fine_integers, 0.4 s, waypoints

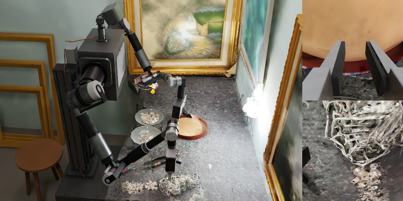R 393 -415 84, -1 0 -100, 0 -100 0, 82. L 409 33 50, -7 1 -100, -21 -98 0, 18. Camera 422 -1559 1287, -9 82 -56, 99 11 0
39320,-41513,8358,31382,53,-79,8200,40890,3345,5008,-31171,3300,1125,1778

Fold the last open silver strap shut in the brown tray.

39291,-41514,8358,31383,54,-91,8200,54381,2570,4777,-31124,3483,98,1729
